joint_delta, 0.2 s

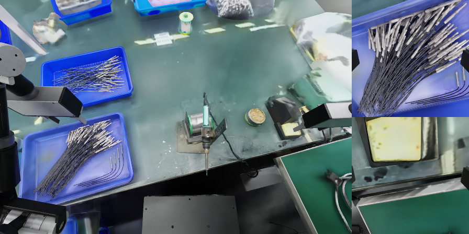R joints 120 -77 -88 -95 12 125 -3, 439 -393 88, 2 0 -100, 3 -100 0, 82. L joints -110 -87 103 -111 -10 132 -16, 456 420 137, -4 1 -100, -3 -100 -1, 82. Camera 257 79 638, 39 -1 -92, -1 -100 0

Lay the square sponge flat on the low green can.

R499481485532491470495500
